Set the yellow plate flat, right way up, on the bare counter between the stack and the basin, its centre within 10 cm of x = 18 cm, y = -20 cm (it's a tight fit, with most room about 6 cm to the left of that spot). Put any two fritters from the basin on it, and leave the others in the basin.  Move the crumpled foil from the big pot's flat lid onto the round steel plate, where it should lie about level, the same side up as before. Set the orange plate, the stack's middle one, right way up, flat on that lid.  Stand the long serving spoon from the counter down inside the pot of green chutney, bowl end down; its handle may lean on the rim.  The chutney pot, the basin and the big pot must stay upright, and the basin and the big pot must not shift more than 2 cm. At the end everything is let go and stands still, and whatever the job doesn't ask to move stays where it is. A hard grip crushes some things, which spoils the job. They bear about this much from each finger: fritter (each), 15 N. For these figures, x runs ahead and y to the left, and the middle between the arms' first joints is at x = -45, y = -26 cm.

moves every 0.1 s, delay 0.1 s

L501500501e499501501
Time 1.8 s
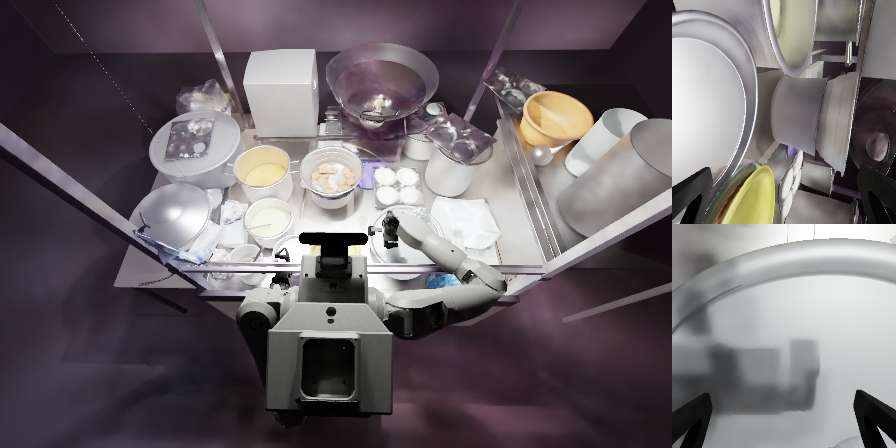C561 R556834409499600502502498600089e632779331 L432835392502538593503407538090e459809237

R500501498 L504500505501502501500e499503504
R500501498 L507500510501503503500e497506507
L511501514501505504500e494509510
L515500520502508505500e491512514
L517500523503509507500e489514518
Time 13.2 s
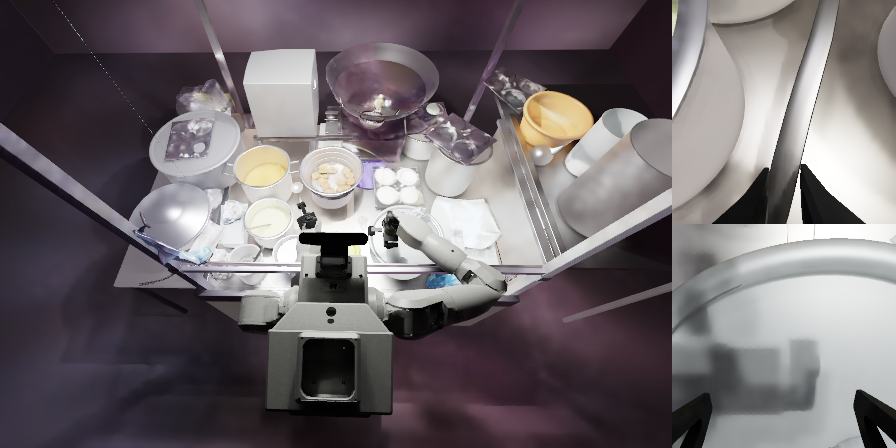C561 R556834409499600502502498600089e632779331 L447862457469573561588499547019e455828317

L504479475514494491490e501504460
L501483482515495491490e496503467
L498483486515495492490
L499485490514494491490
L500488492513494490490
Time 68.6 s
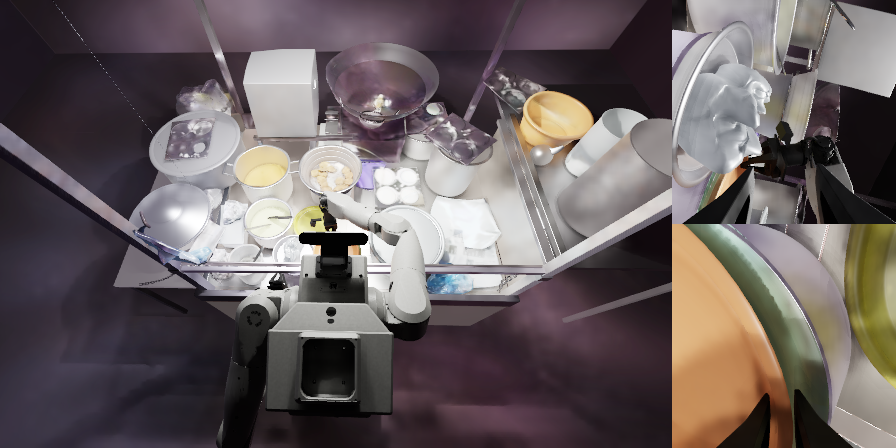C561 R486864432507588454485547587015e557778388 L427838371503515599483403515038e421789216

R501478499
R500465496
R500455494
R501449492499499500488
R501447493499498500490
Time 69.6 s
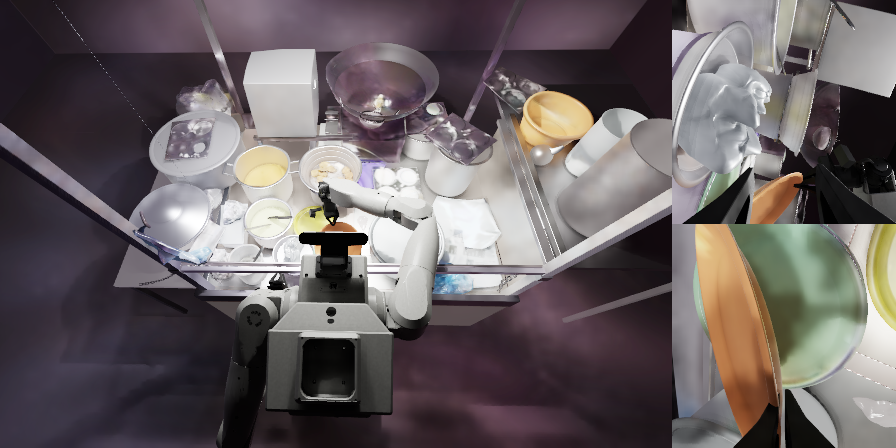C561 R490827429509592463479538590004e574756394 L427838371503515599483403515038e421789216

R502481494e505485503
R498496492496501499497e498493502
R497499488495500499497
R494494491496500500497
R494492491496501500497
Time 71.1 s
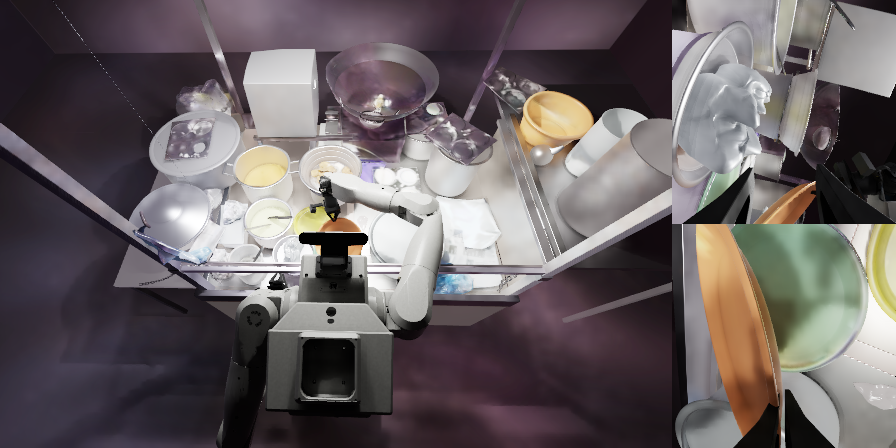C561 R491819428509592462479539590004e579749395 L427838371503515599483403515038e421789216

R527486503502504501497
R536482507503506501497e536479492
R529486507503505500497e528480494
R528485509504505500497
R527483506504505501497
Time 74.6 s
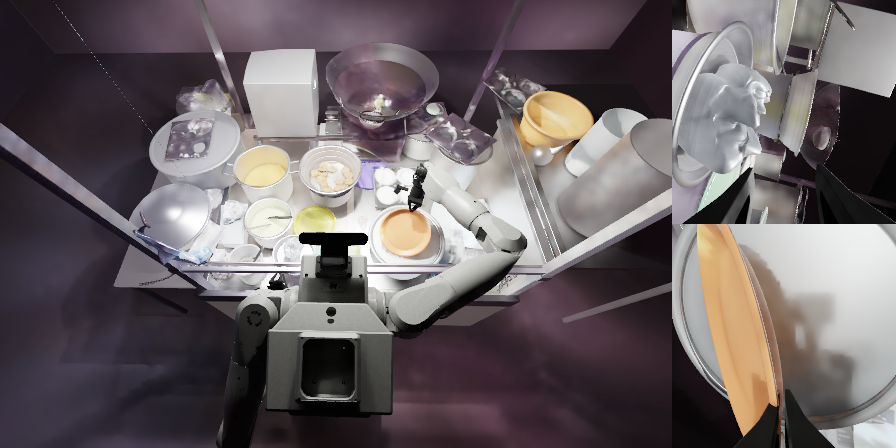C561 R583808434487595471536532588004e636737354 L427838371503515599483403515038e421789216

R513525505498502500497
R512532509498501500496e491520507
R514538510497502500496e489523509
R513546510497501499496
R511545510497500499496
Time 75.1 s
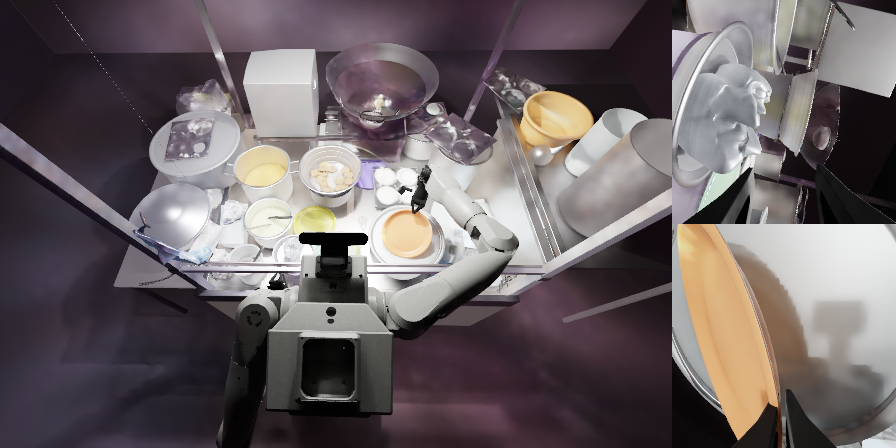C561 R588818437481592466538539584005e633743356 L427838371503515599483403515038e421789216

R509542510497499499495
R506530505
R506529502499499497493
R507528502
R508529503500499498493
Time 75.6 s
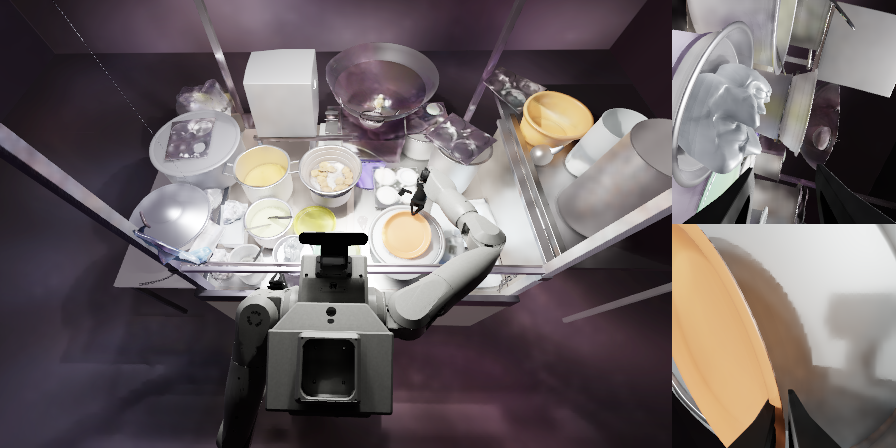C561 R589828441479589461537545581008e627749362 L427838371503515599483403515038e421789216

R508526502501499497492
R508525501501499497492
R508523501501499497492e495513500
R507524501501499497492
R508525500502499497492
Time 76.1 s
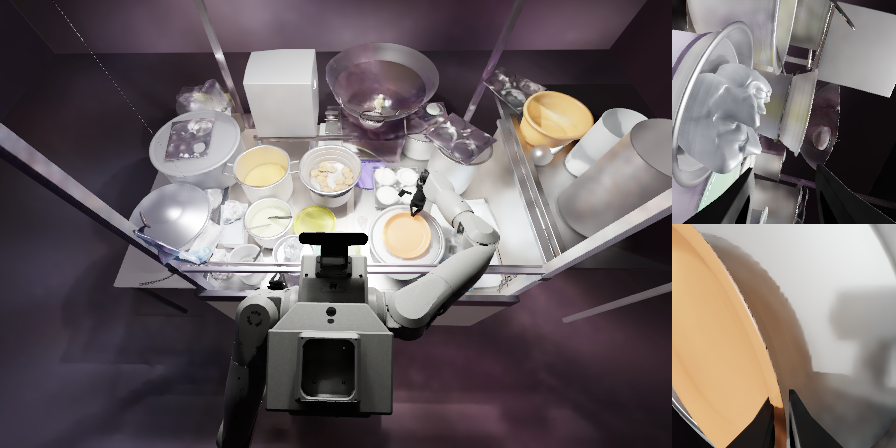C561 R590833442477588458537547580009e624752364 L427838371503515599483403515038e421789216

R508524500502498497491
R508523501502498497491
R508520501502499496491
R508517500502499496491
R508516500502499496490
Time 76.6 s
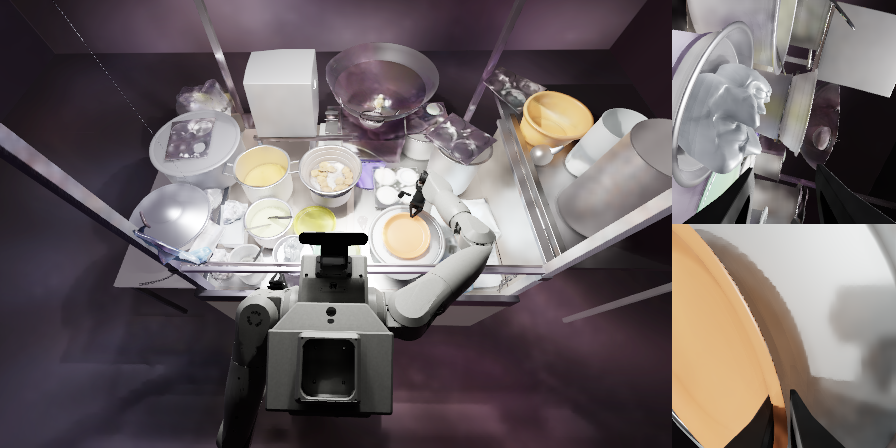C561 R590836443477587457536548580010e623754365 L427838371503515599483403515038e421789216

R508515500503499496490
R508515500503499496490
R509515500503499496490
R509515500503499496490
R509514500503499496490
R508512500502499497490
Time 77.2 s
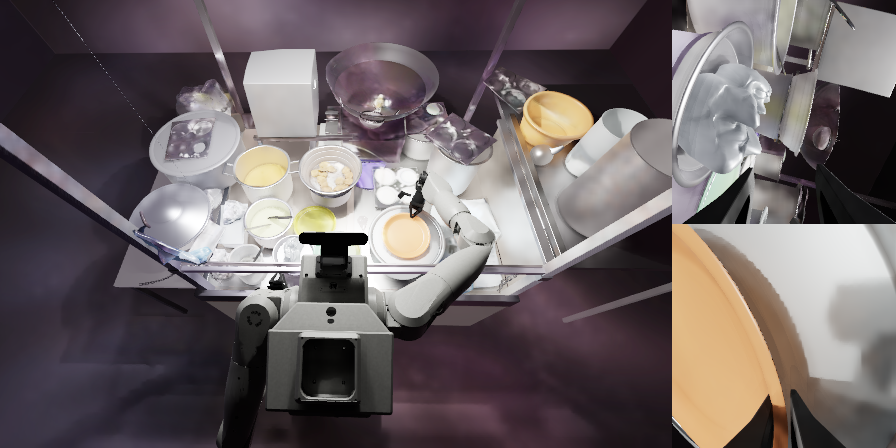C561 R590837443478588458536548580010e622755365 L427838371503515599483403515038e421789216

R508511500502499497490
R507510499502499497490
R506508499
R506507500
R505507500
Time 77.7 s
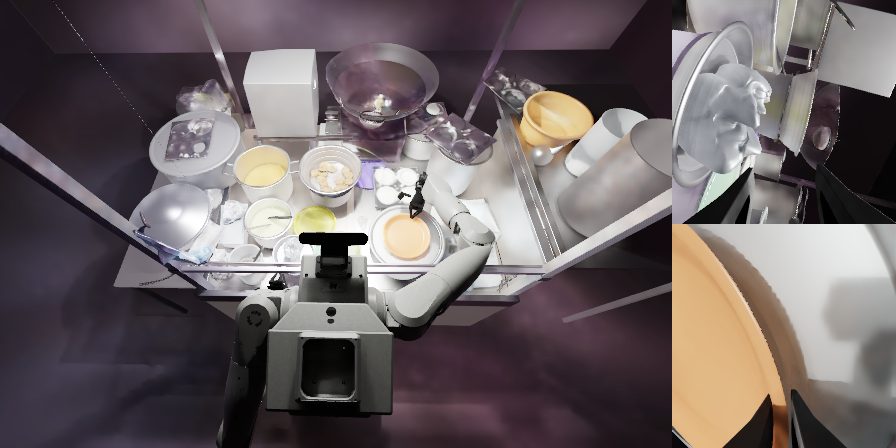C561 R590838443478588458537547580011e622755365 L427838371503515599483403515038e421789216

R506507500
R505506500
R504505500
R504504500
R504504500
R504504500
R504504500
R503504500
R503503501
R503503500
R503503500
R503503501
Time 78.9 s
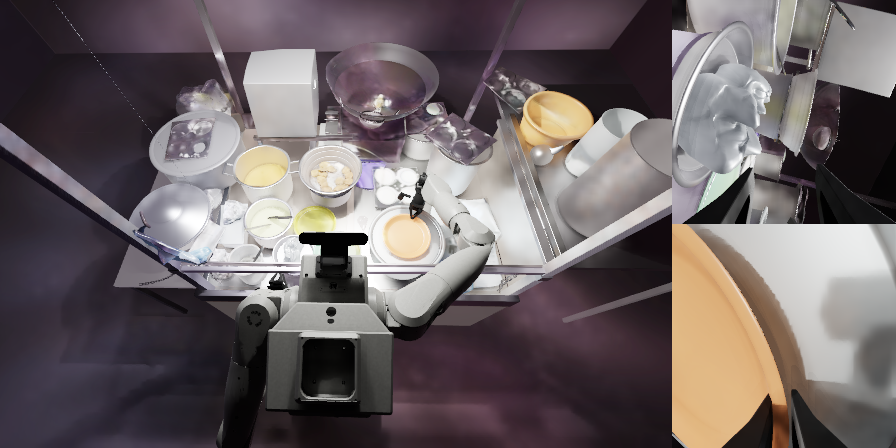C561 R591839443479589459537546581012e622755365 L427838371503515599483403515038e421789216

R503503501
R503502500
R503502500
R503503500
R503502501
R502502501
R502502501
R503502500
R503502500500499500518
R502502501500499500518
R500499499499501501515
R491490497497502504500
R494491500
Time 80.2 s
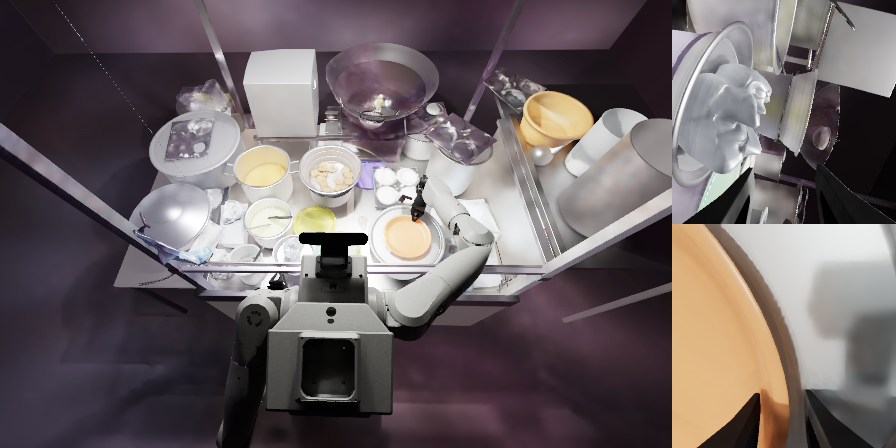C561 R594843442483590460537544582028e622756365 L427838371503515599483403515038e421789216

R496494500
R498497501
R499498501
R499498501
hold
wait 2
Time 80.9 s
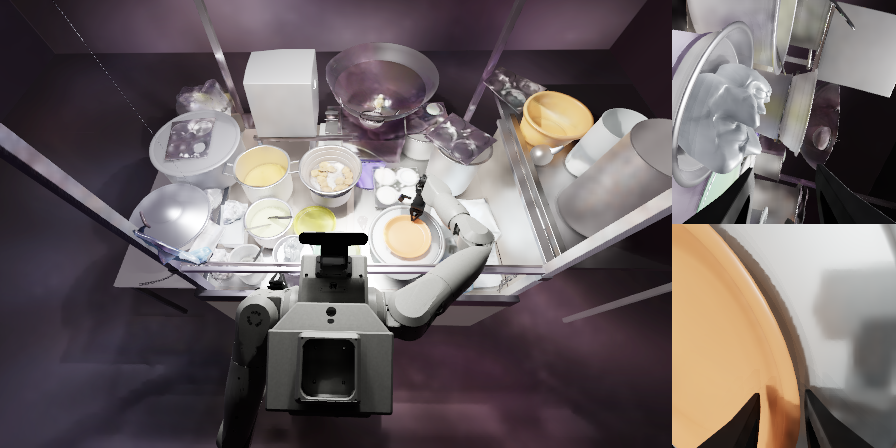C561 R592842442481589459537545581028e622756365 L427838371503515599483403515038e421789216

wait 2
R501495502
R503490505
R497481510502501501500
R492475513504503502500
R480476511507505504540
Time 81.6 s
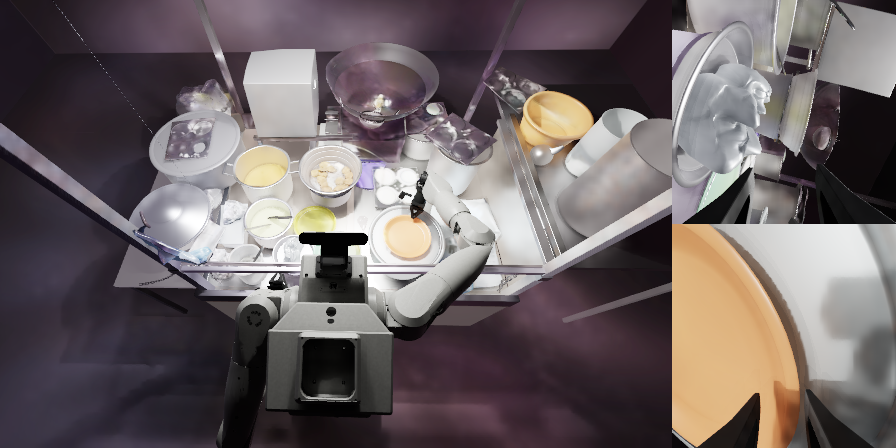C561 R591837444480589460538545581028e623754365 L427838371503515599483403515038e421789216

R472480508508507506540
R473487503507507505540
R473493504507507505524
R470497506508508506512
R474500505506507505500
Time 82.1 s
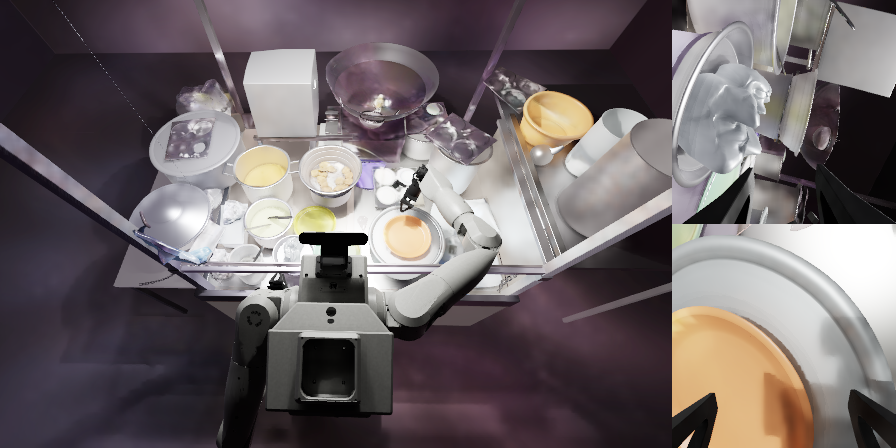C561 R577826451466592478544536582084e626753362 L427838371503515599483403515038e421789216

R474500506506507505500e502505496
R471499511508508506500e500506497
R474498510507506505500
R473500511507507505500
R469501512507508505500
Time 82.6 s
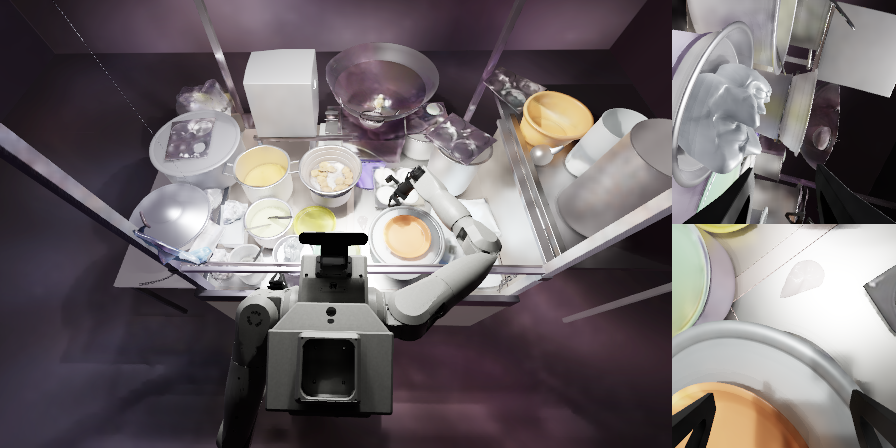C561 R564822458456590496552529580085e626757360 L427838371503515599483403515038e421789216

R468504508505506505500
R465504509505506505500
R465504512506508505500e491511504
R465503512506508505500e491509504
R465499513506507504500
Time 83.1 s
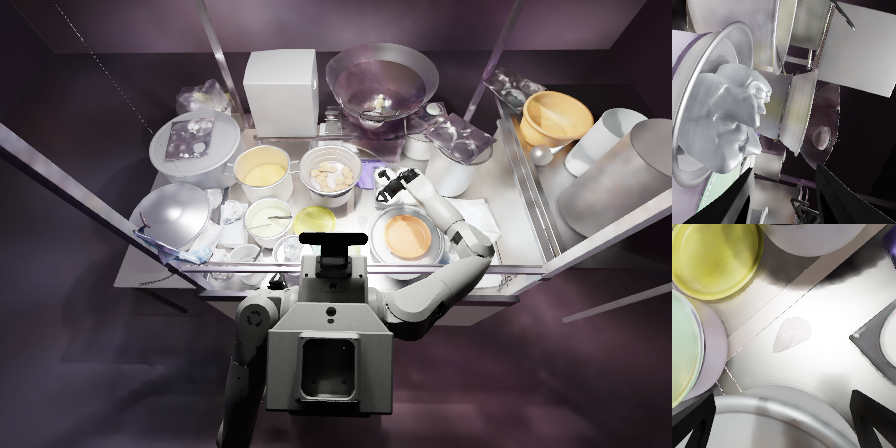C561 R550822466449585514562525574085e622765361 L427838371503515599483403515038e421789216

R464492518507508504500
R461496514505508504500
R472504503502504502500e491502507
R473508502500504501500e491498510
R474500511502507500500
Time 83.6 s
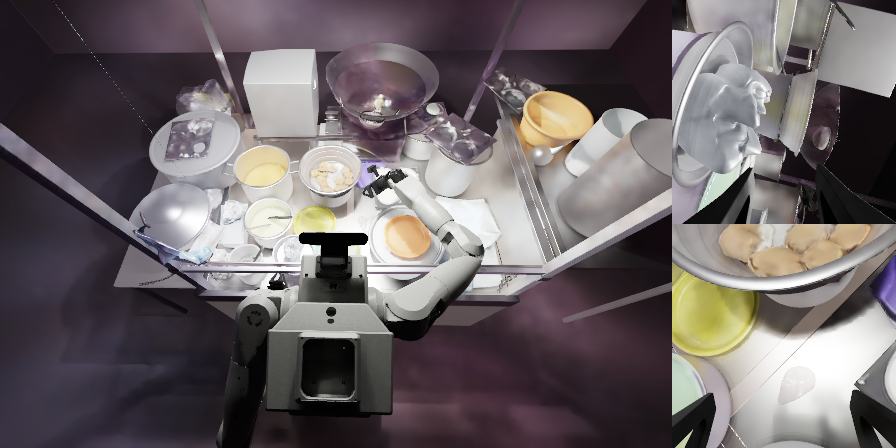C561 R534821473448581528570523568085e616770364 L427838371503515599483403515038e421789216

R469484524506510501500
R472491511502504502500
R469504503499503501500e486496514
R470509506498507498500e483494517
R469496518501509498500
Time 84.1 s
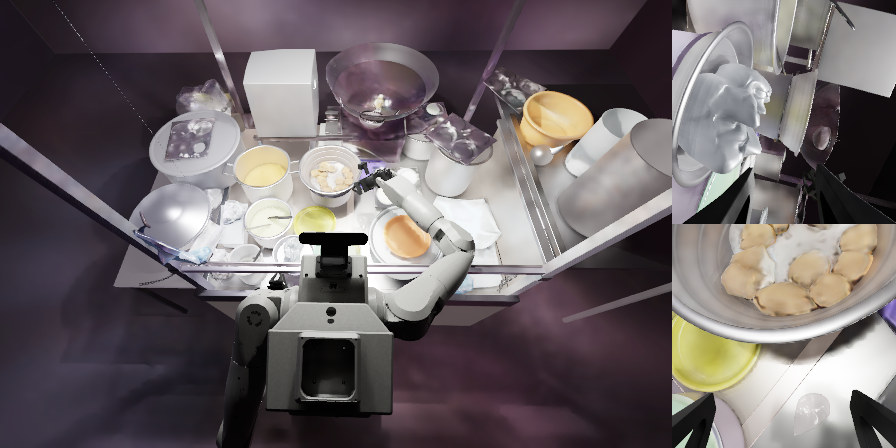C561 R523820479452580536578521558085e609771369 L427838371503515599483403515038e421789216

R473483517503505501500
R470492511501504500500e481492518
R471505511498507498500e476490520
R469503518498508497500
R471494513500504500500
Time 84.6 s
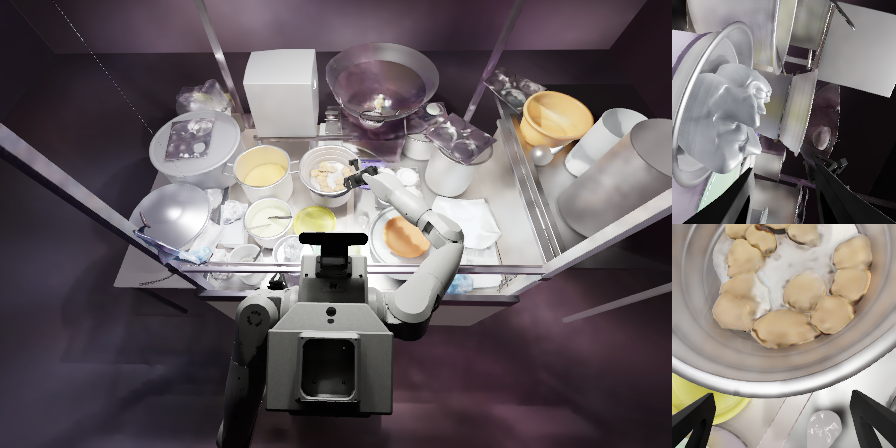C561 R512819487460582542586518547085e599769378 L427838371503515599483403515038e421789216

R469499511499504499500e474489518
R472507513497506497500e469486521
R472506521497508495500
R473496514499504499500
R469503509497503499500e468489516
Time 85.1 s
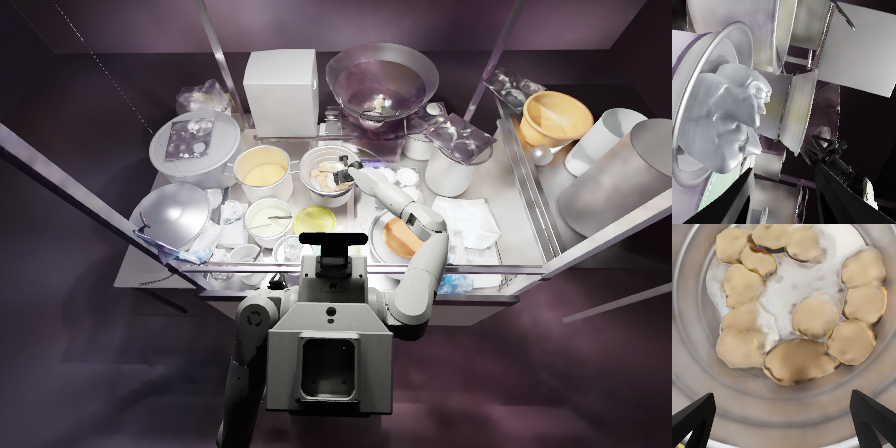C561 R499820494467585542591517537085e584767387 L427838371503515599483403515038e421789216

R472511512495506497500e461486517
R474511522496509494500
R472501513499504499500
R468506508498503499500
R475515509496504498500e457491509
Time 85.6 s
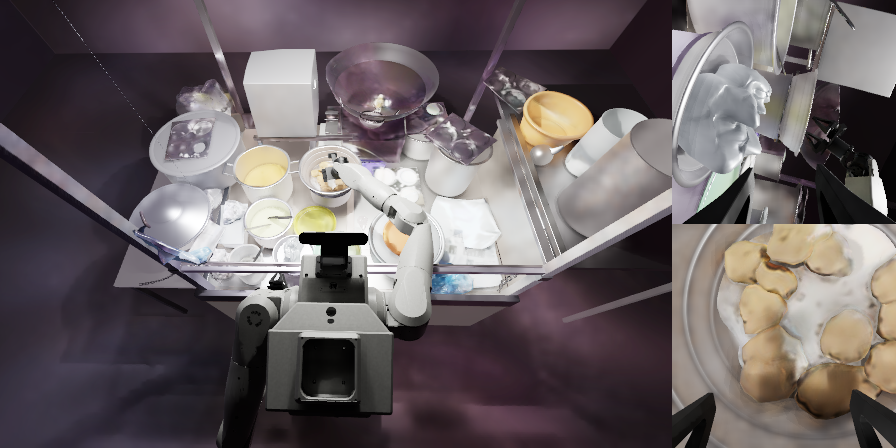C561 R486824500473588538595516528085e566763393 L427838371503515599483403515038e421789216

R482518513496506496500e454489508
R480509509498503497500
R484504506
R492509501
R501514500
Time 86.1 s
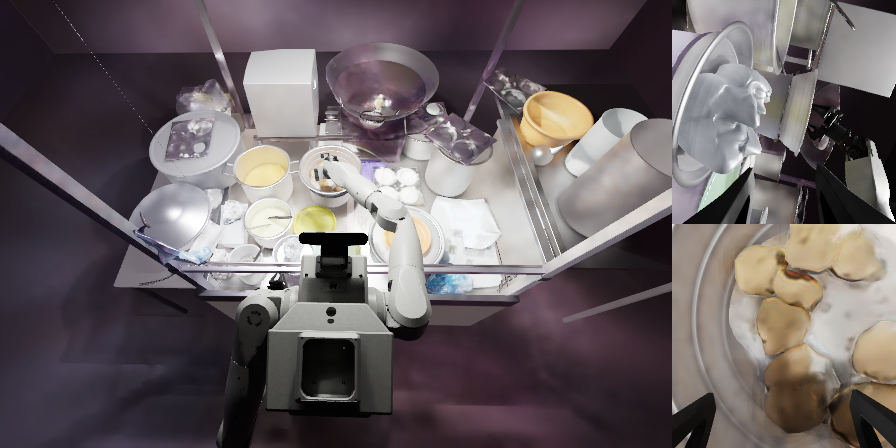C561 R477830504477591536596515523085e550761396 L427838371503515599483403515038e421789216

R507516501
R504514499e497500500
R499511499e496499500
R497508500
R497505502
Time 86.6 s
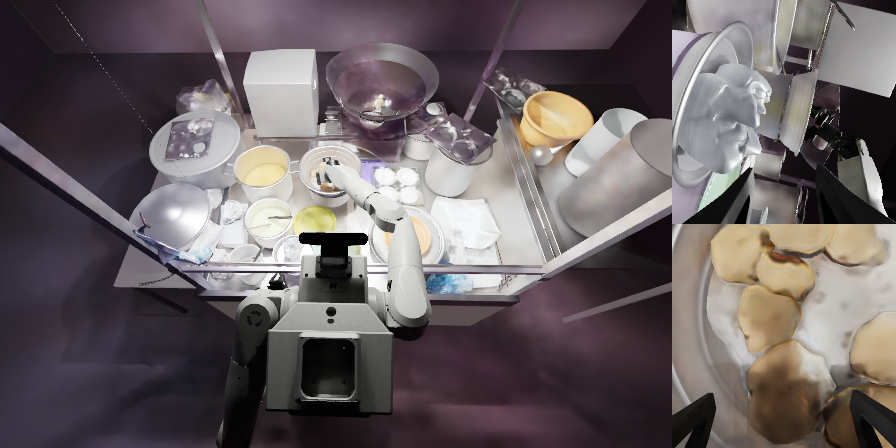C561 R480837503479591535597514522085e548762396 L427838371503515599483403515038e421789216

R498505500
R500504500
R500502500
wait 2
R500502500
hold
R499503500501499500500
R499506501501497499500
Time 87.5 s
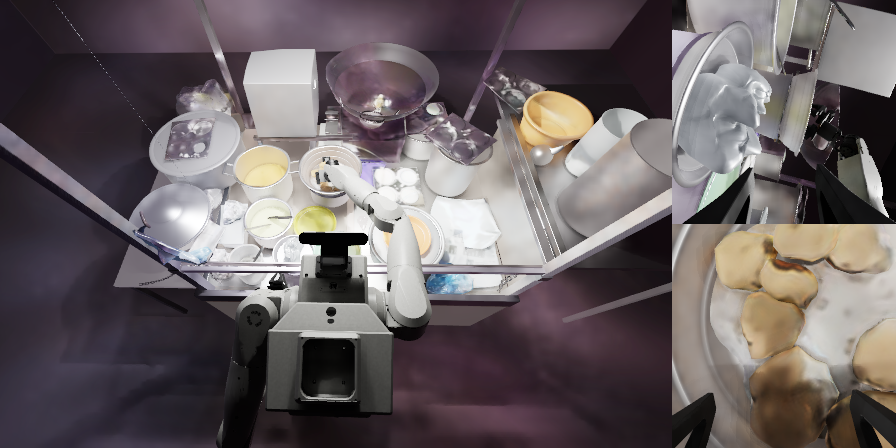C561 R479837504479591536597514522085e547762396 L427838371503515599483403515038e421789216

R499510502502493499500
R499511503504491498500
R499513503505489498500
R499514505505488498500
R500508504504493499500e494509496
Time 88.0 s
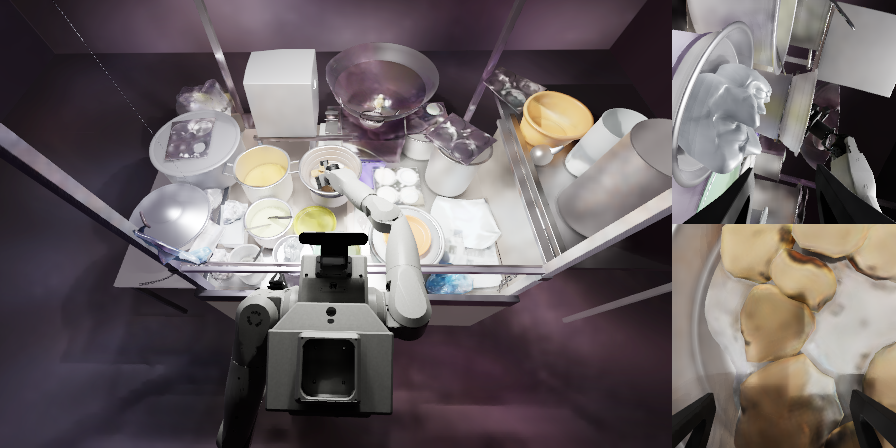C561 R478844504475590537592510537085e545763395 L427838371503515599483403515038e421789216

R499505503e494512495
R498510499
R502516497499499499500
R501512497
R498507498
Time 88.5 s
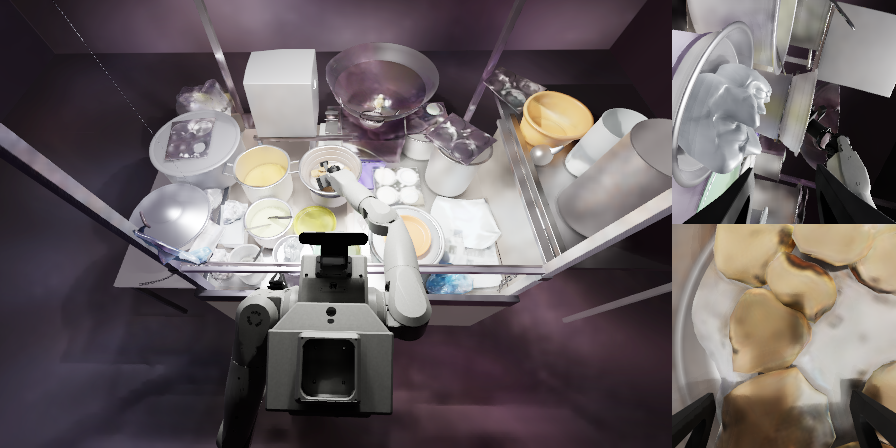C561 R479847506475589539591507542085e542766394 L427838371503515599483403515038e421789216

R498506499
R500507500e494509495
R500508500e493510495
R500511496
R499509495499500500495
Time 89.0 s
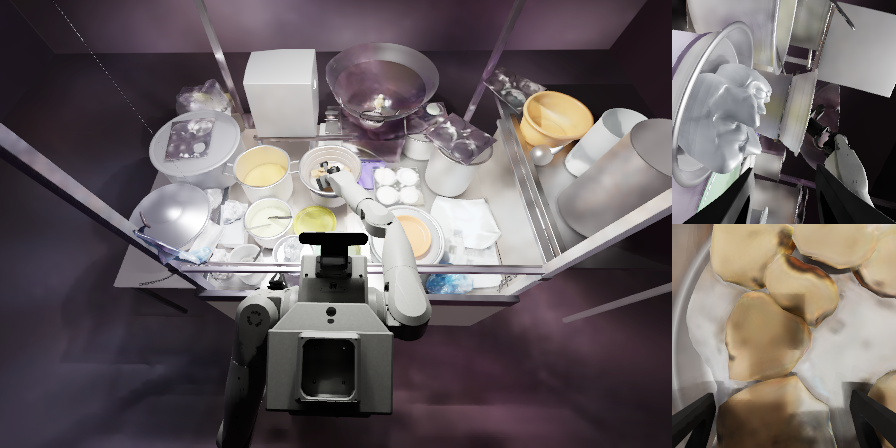C561 R478849507474588540591507542085e539768393 L427838371503515599483403515038e421789216

R499503497499500500495
R500501499500500500495
R501500500500500500495
R501500500500500500495
R501500500500500500495
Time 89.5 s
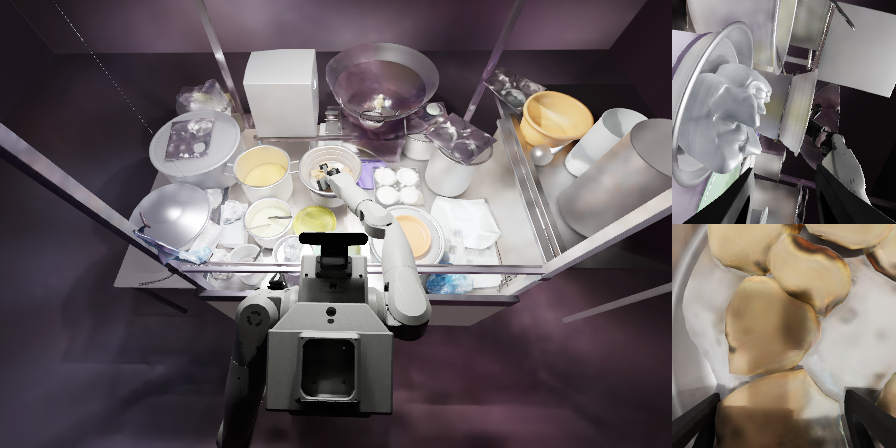C561 R478851506474588539590508542076e538769392 L427838371503515599483403515038e421789216

R500500500500500500495
R500500500500500500495
hold
hold
hold
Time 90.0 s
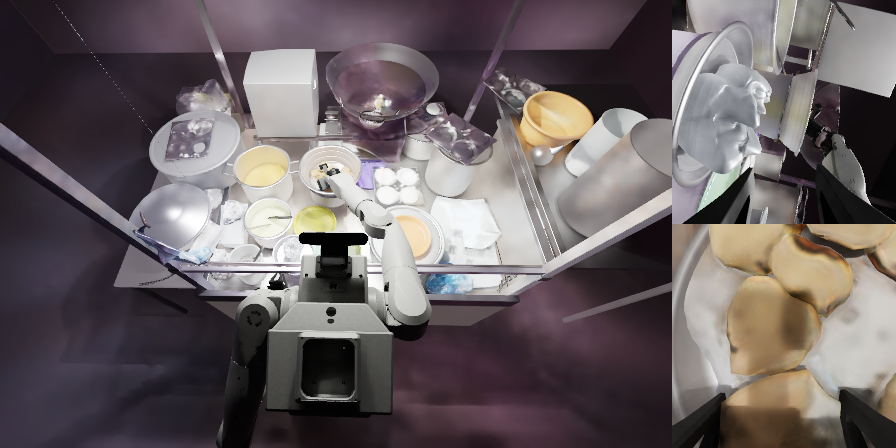C561 R478851506474588539590508542070e538769392 L427838371503515599483403515038e421789216

hold
R500500500500500500495
R500500500500500500495
R501500500500500500495
R500500500500500500507
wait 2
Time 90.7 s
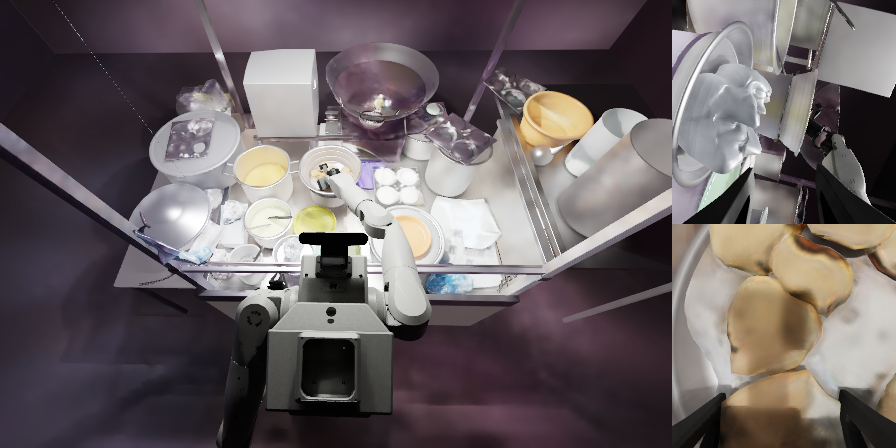C561 R478851506474588539590508542070e538769392 L427838371503515599483403515038e421789216

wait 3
R501495502
R502491503
R503484506
R504475510
R501460507501499500500
R497449500
